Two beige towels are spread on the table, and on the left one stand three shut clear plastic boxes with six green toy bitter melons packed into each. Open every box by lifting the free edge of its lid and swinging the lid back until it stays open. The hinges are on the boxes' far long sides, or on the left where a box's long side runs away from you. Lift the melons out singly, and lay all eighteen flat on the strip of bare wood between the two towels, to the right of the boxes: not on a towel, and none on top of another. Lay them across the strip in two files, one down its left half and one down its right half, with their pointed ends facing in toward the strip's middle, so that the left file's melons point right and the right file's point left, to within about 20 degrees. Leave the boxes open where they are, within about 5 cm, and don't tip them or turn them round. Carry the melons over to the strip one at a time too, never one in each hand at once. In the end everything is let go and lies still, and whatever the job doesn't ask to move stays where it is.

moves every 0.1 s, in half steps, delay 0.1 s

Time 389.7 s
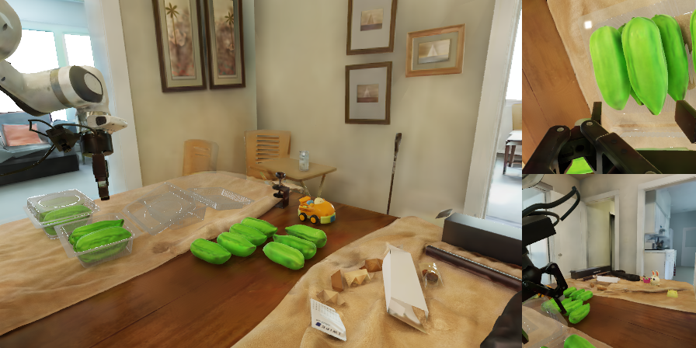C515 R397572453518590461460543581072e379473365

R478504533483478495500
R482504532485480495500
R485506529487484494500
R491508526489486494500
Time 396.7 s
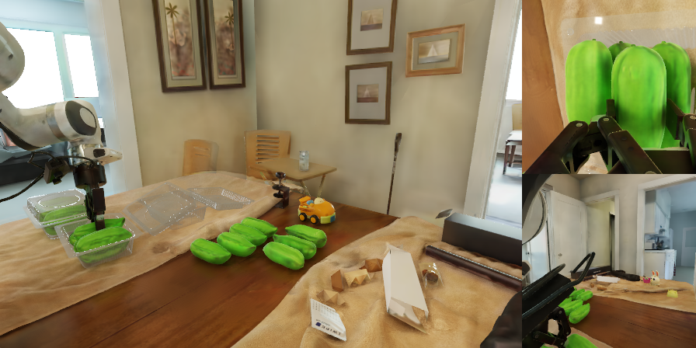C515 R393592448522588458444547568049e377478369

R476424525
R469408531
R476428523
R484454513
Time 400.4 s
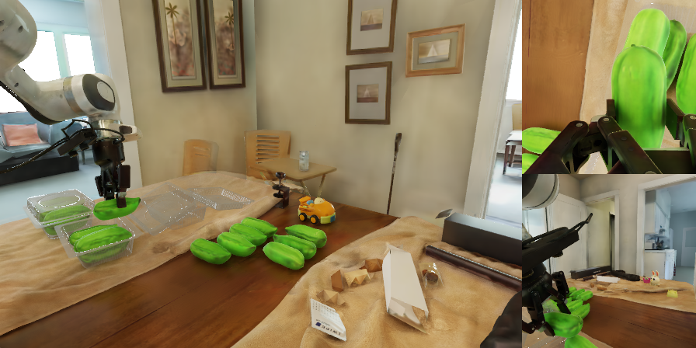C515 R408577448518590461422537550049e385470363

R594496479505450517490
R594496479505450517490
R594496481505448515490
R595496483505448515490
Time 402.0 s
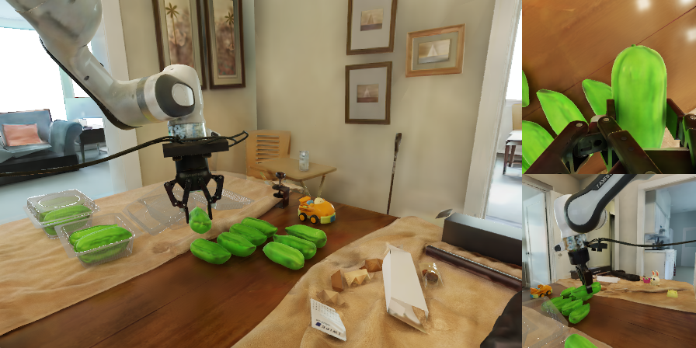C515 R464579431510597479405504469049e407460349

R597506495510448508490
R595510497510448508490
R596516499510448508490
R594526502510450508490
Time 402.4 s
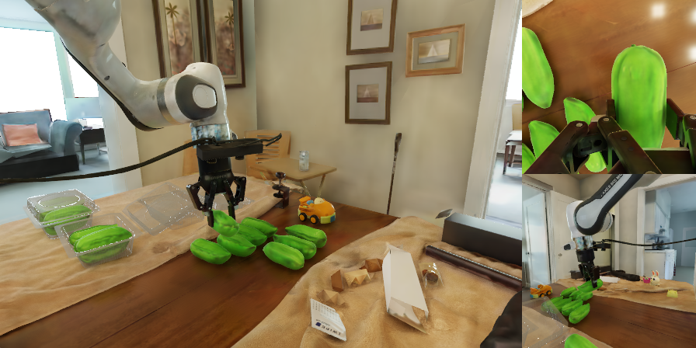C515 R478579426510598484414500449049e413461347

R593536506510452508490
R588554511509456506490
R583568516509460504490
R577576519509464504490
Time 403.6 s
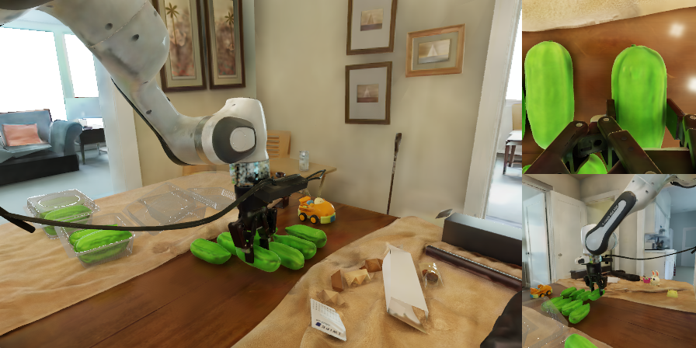C515 R496598419508599490435497424049e425469349

R524528530506494499490
R524528530508494498490
R524528530508494498490
R524528530506494499490
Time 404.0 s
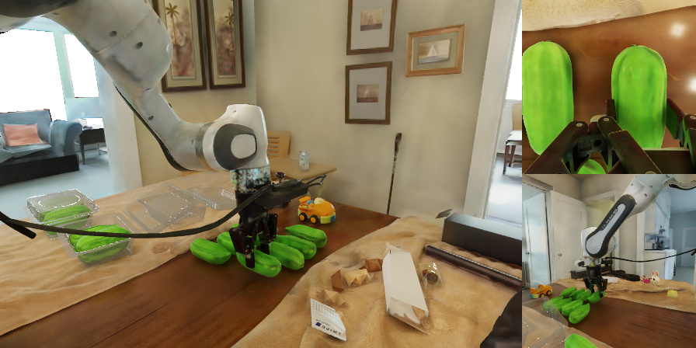C515 R497601419508599490435498424049e426471350

R522530528506494499490
R522524530506494499490
R522518530506494499490
R522514530506494499514
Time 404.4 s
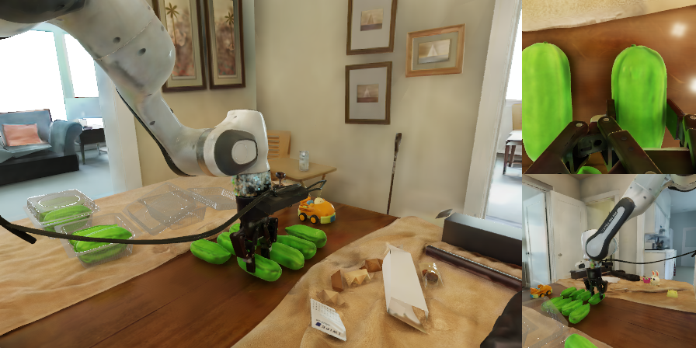C515 R497603419508599490435497424049e427472351

R522510530506494499509
R520510531506494499509
R520510531506494499500
R517510525506494499500
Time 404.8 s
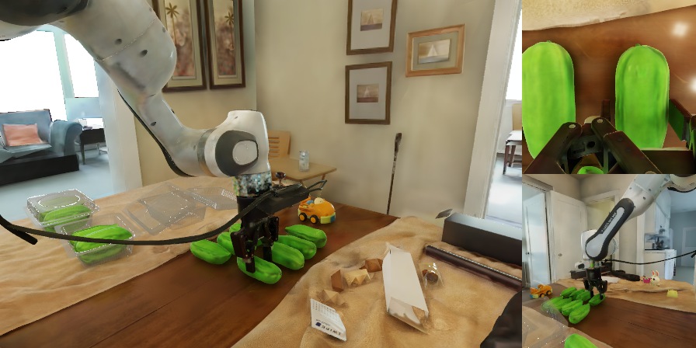C515 R498603420508599491436498424058e428473351

R513510516
R508506509
R503502504
hold
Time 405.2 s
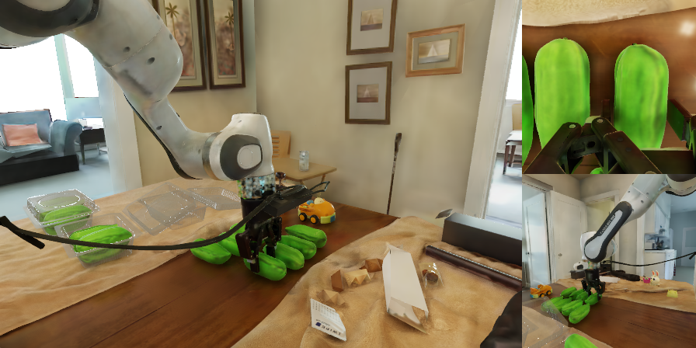C515 R500605423508599494437500422058e430475352

R498496498
R497496496
R499496494
R499496494
R499496494
R499496494
R499496494
R499496494
R499496494
R499496494
R499496494
R497498495
R497498495
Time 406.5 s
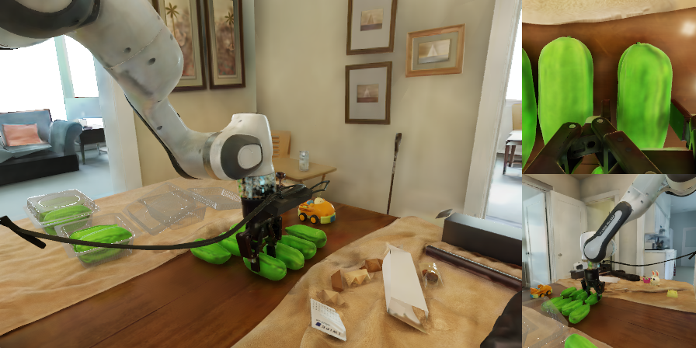C515 R500605423508599494437501422058e430475352

R497500495
hold
hold
hold
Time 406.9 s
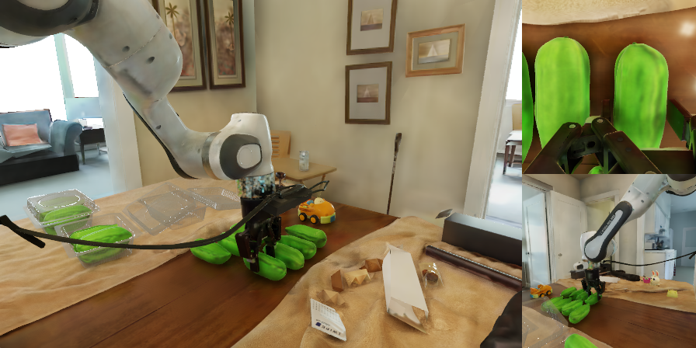C515 R499605422508599494438500422058e429474351

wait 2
R501478504
R497456505
R485418507500506500500
R469388508498510502500
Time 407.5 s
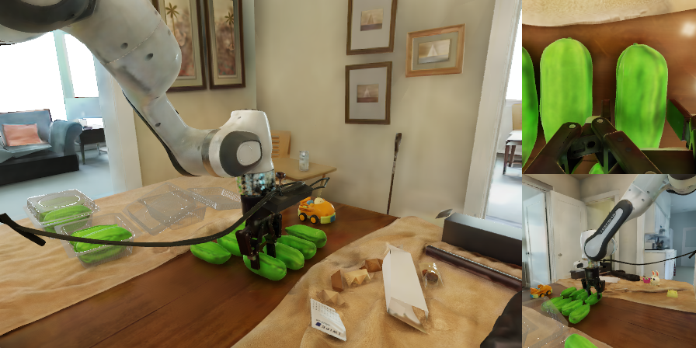C515 R500602423509599494438501422058e428473350

R443392511500522502500
R421410514502532502500
R402444511502542502500
R392472509503548504500
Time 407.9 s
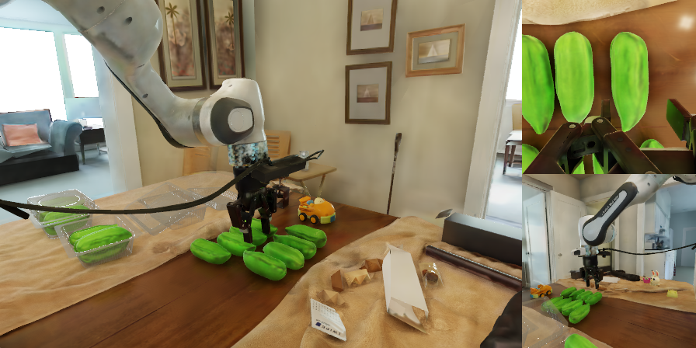C515 R495586425510599494430503428058e423466346

R389488508505554503505
R394492509505556503505
R396492510507556503500
R399490514509556502500
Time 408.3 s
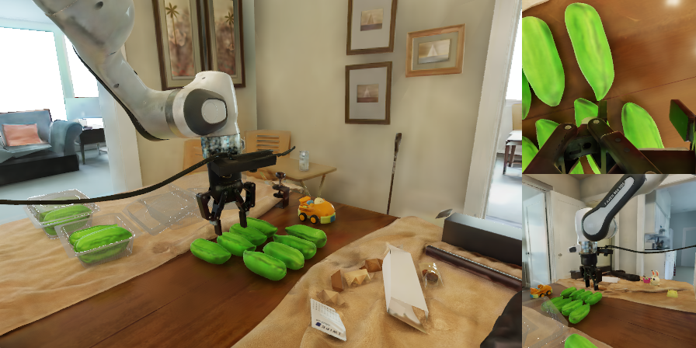C515 R480584427508599493415503447063e416460344

R399488516509558502500
R399488516509558502500
R401488516511558502500
R402488518511558502500
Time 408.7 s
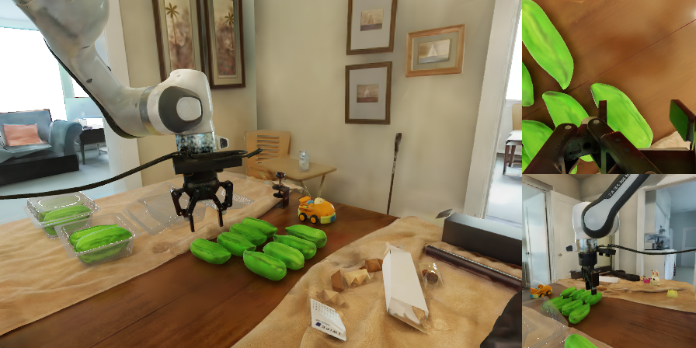C515 R465583428507600493404505471063e410457343

R401488516509558502506
R402488518509558504506
R402486518509558504505
R402486520509558504500
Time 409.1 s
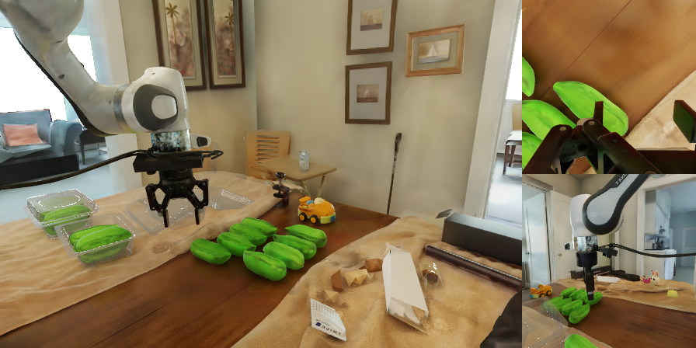C515 R451582430506600494400506498069e405454341

R402484520509556502500
R402482520507556503500
R402480520507556505500
R402478520507558505500
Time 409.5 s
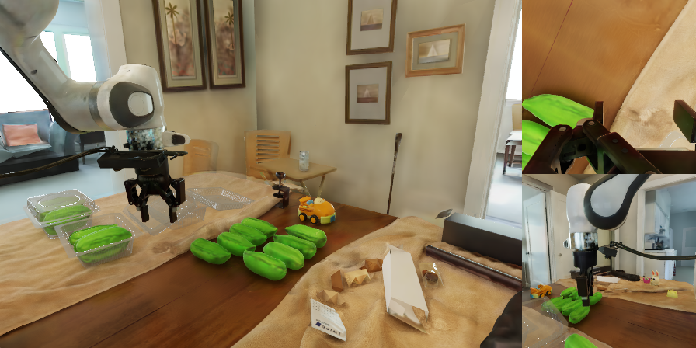C515 R437580432505600496403506524069e400452339

R402476520507558505500
R402474520507556505500
R400472520505556505500
R402472520505554507500
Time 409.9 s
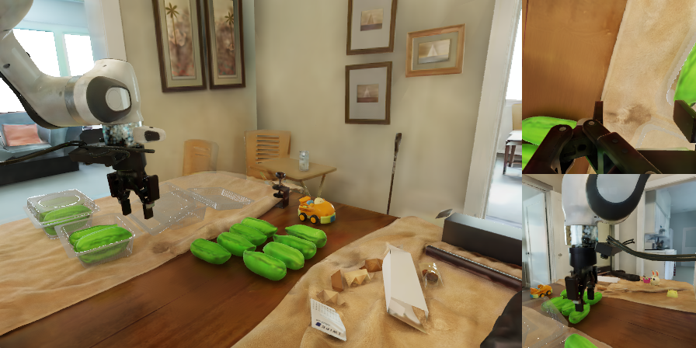C515 R423577434504600497413505549069e396450336

R425478515504540507500
R433480511502536508500
R440482508501534506500
R440482508499534506500
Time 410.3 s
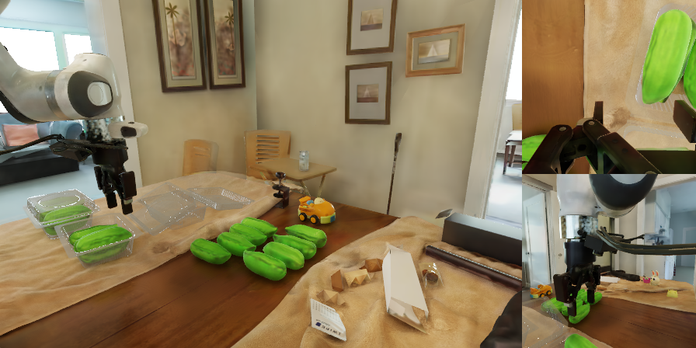C515 R413574436503600499424503565069e393449334

R442482507499530506500
R448484506499524506500
R456486507499520506500
R462486505499518506500
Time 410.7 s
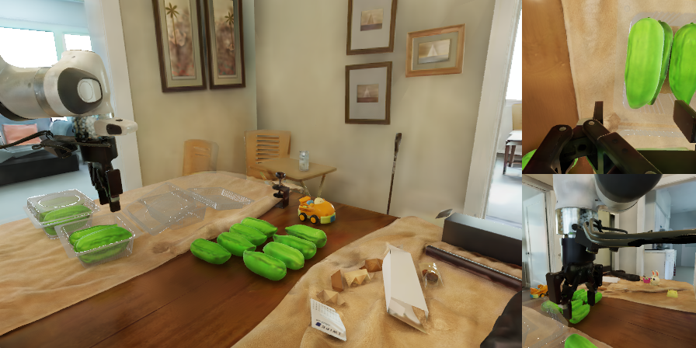C515 R407572437503600500433502574069e392449333

R464488505497518507500
R464488503497516507500
R462488503497516507500
R466488505497514507500
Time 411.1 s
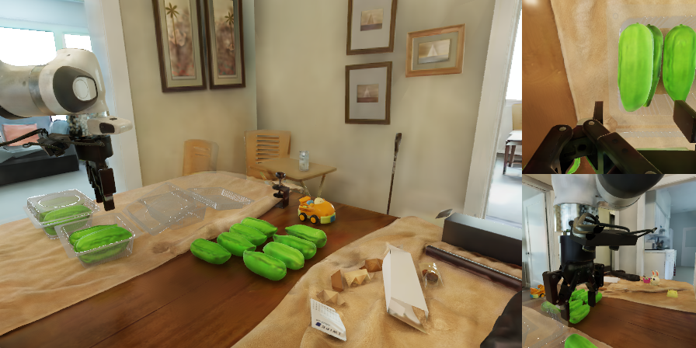C515 R405572437503600500437502578069e391448333

R471490506497512507500
R476492505497508507500
R480492504497506507500
R480492504497506507500
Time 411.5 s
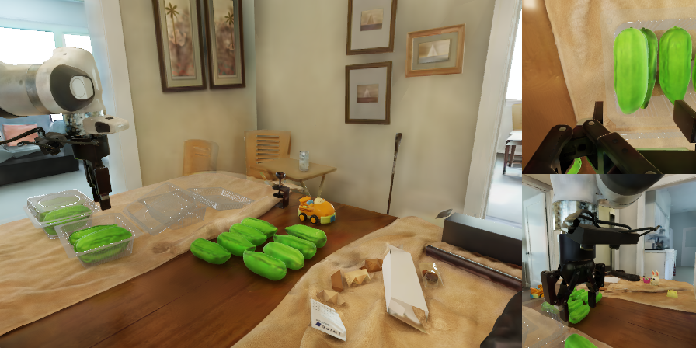C515 R403571438503600500439502579069e391448333

R480492504497506507500
R485492505499504504500
R489494508
R495496507
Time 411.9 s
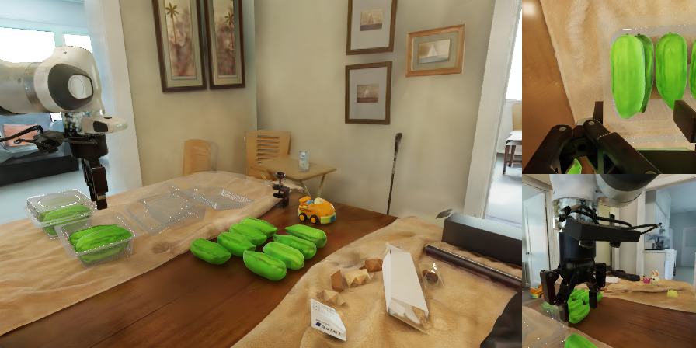C515 R401570437501600500441501581069e391448332

R499500506
R501502504
R501504504
R500504502
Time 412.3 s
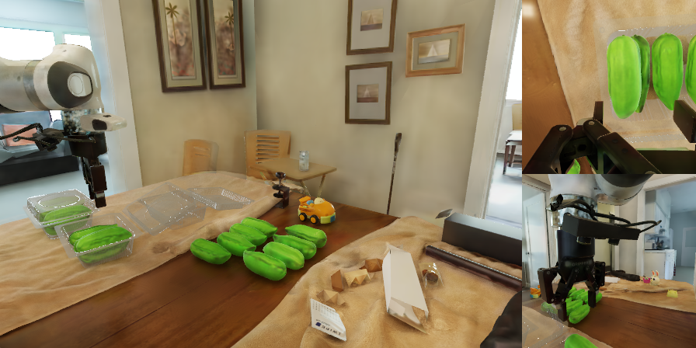C515 R400570438500600500441501581069e390448332

R500504502
R500504502
R500504502
R500504502
R500504502
R501502504
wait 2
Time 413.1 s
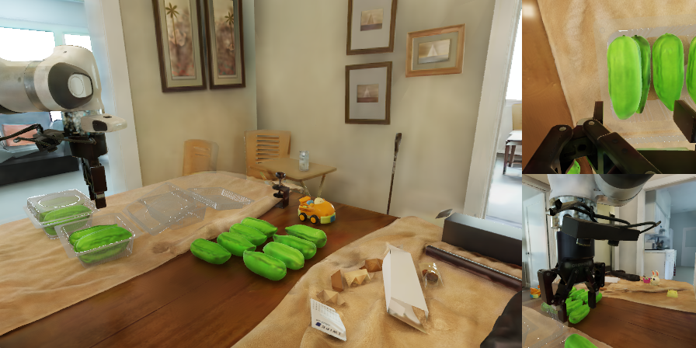C515 R400570438500600499441501581069e391448333

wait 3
R502520498500498500500
R503542495500494500500
R503562495500492500500
R505578495502490500500
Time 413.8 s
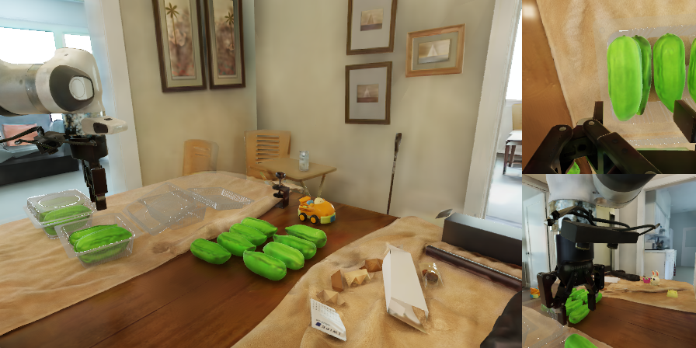C515 R400573438500600498441501581069e391449334

R505580495502490502500
R505576493502492502500
R505564495504492501500
R505554495504494501500
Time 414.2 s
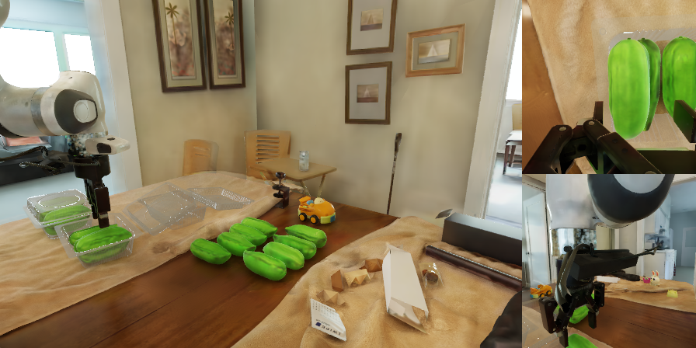C515 R400584438500600498440502580069e391452340

R505552495504494501500
R507552495504494501500
R507538495502494502500
R507524495502494502500
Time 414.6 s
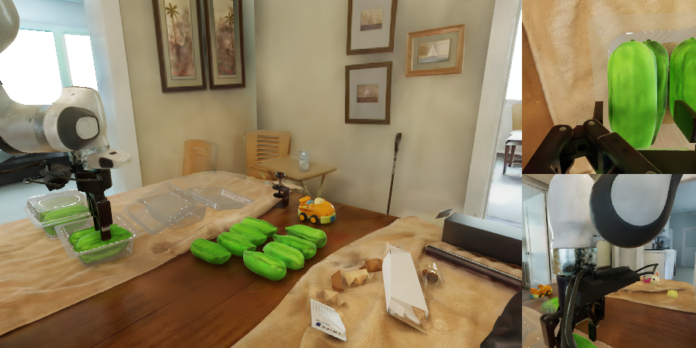C515 R400592438500600498440502580069e391454345

R505510495502494502500
R505500497504494501500
R506498499504494501460
R505498497504494501460
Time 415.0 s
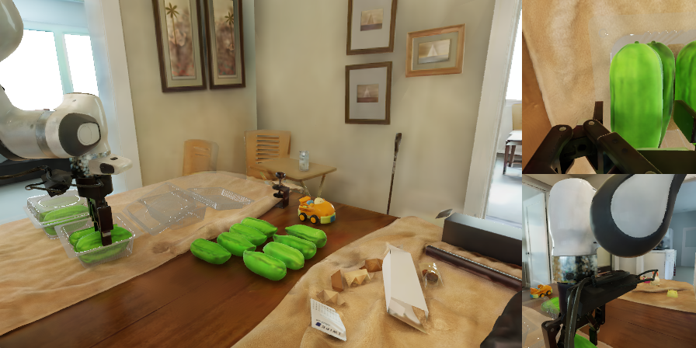C515 R400594438500600498439502580068e392455346

R505498495502496502460
R503500493502498500460
R498500492502498500460
R495500493500500500460
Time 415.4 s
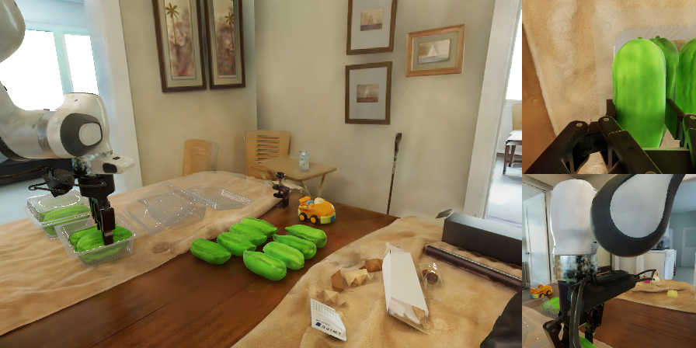C515 R402594438500600499438501579049e392455346

R496500493500500500460
R496500493
R497500495
R497500495
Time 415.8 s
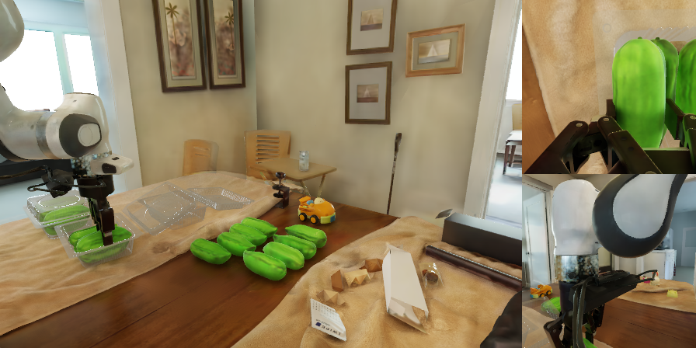C515 R401594438500600500438500578049e392455346

hold
R500482498
R502466498
R502446500
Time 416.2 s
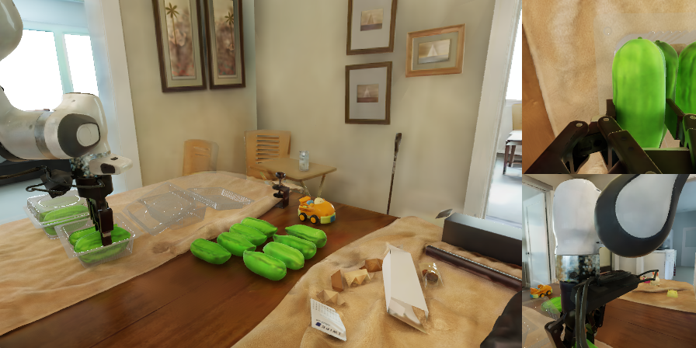C515 R401594437500600500438500578049e392455345

R502428498
R502414498
R502406498
R502428500
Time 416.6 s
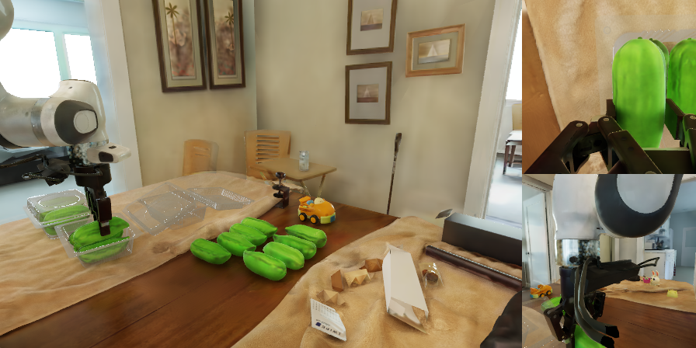C515 R401586437500600500438500578049e391452341

R502454500
R502478502
R502492502
R504494501
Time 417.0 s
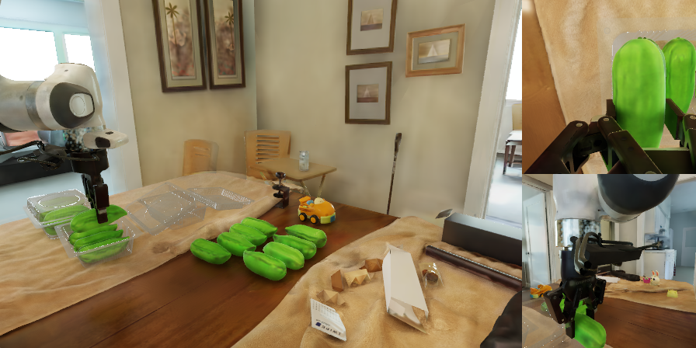C515 R401579437500600501438500578049e391450336

R505494503
R503494505
R504492507
R504494507
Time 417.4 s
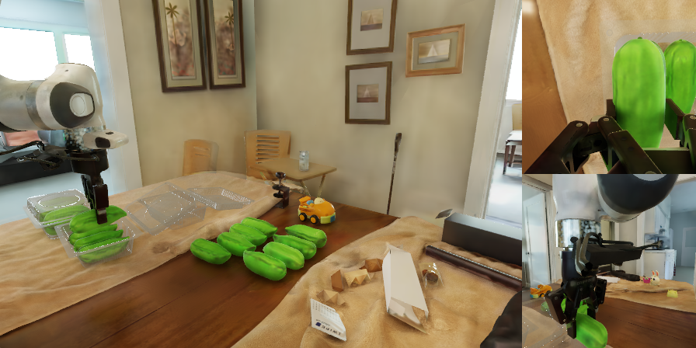C515 R401579436500600499438500578049e391450336

R503496505
R503500504
hold
R500504502
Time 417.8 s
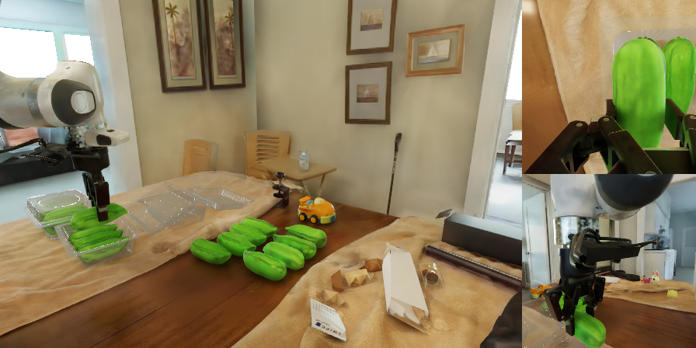C515 R401578437500600499438501578049e391450336

R500504502
R500504502
R500504502
hold
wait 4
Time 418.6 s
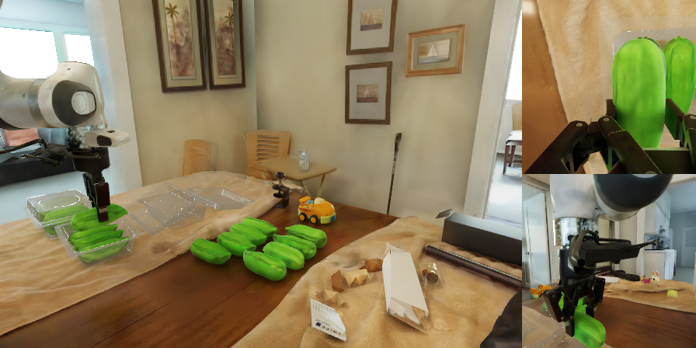C515 R401578437500600499438501579049e391450336

hold
R521498494500486500490
R542498487500474500490
R569496478500460500490
R586494471500450500490
R593492465500444500490
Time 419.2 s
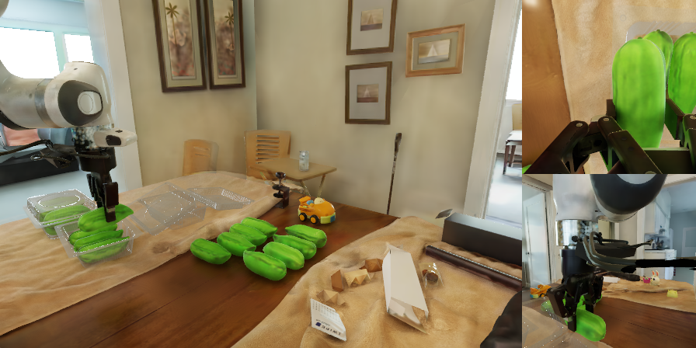C515 R407578436500600499430501571049e393450336

R594492461502442500490
R591492457502440500490
R587490456502440502490
R585490455502440502490
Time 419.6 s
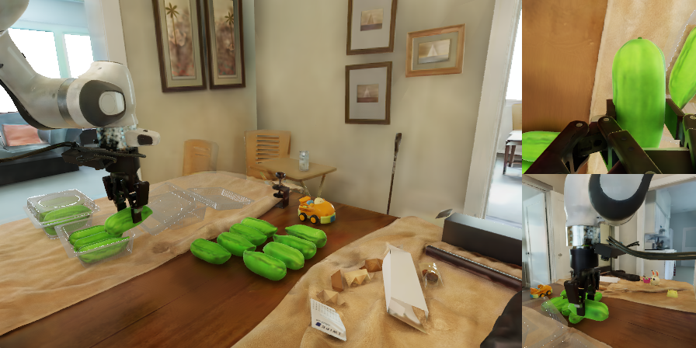C515 R422578433500600499414501550049e396450336

R583490455502440502490
R581492455502440502490
R581494455502440502490
R579496458502440502490
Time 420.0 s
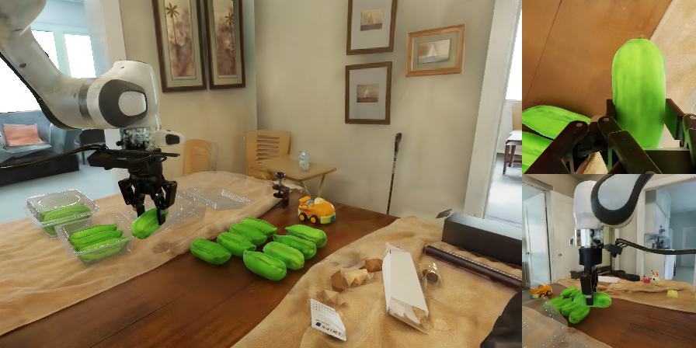C515 R436579429501600499403501524049e400450334

R580498460502440502490
R580500464503440504490
R583502465503440504490
R586506469500440502490
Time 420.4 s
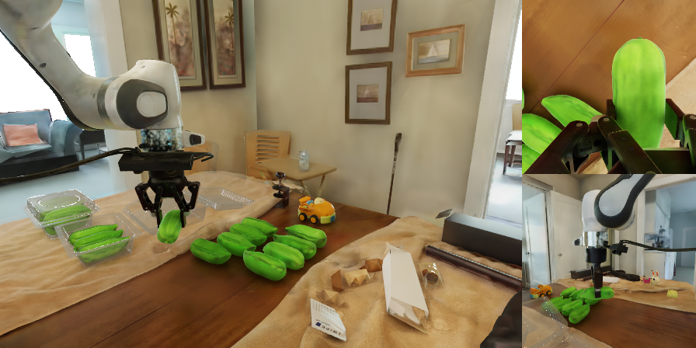C515 R449579423501600499400501496049e403450333

R587508475500442502490
R587510477500442502490
R589510478500440502490
R589512478500440502490
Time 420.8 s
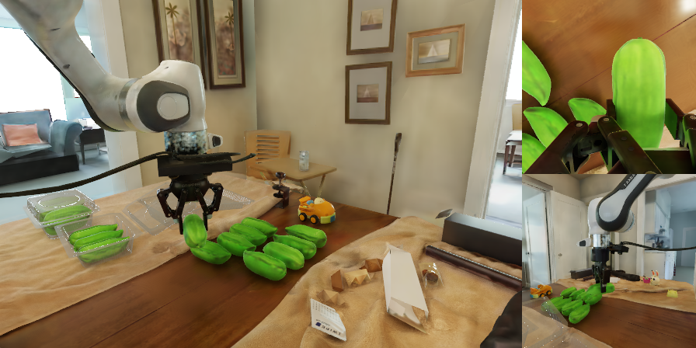C515 R463580418501600499405501468049e408451333

R591512478500440502490
R589520478500442502490
R587526479500442502490
R576544483503448504490
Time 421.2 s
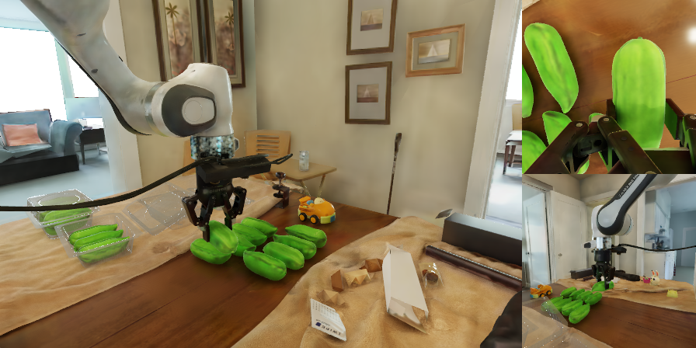C515 R477582413501600499417500444049e413454335

R569560486503452504490
R560570492502458502490
R542574504504468501490
R525568511504478499490
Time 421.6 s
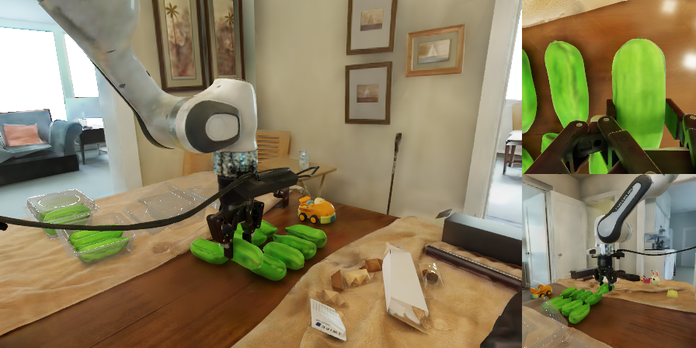C515 R487590409500600498431498428049e420458338

R513558516506486499490
R507536517506490499490
R507528513506492499490
R508522511506492499490
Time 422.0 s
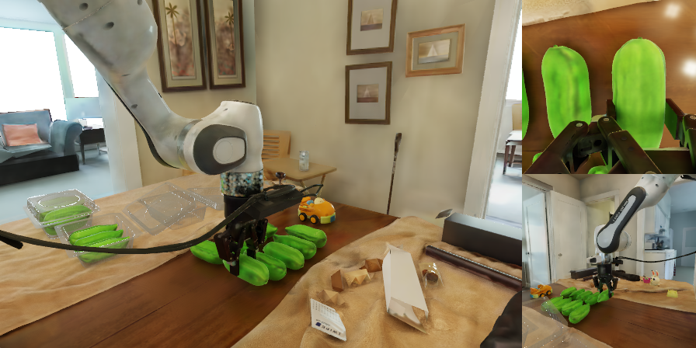C515 R488599409499600497435498424049e424462341

R508522509506492499490
R506520509506494499490
R506518509506494499490
R504518509506494499490
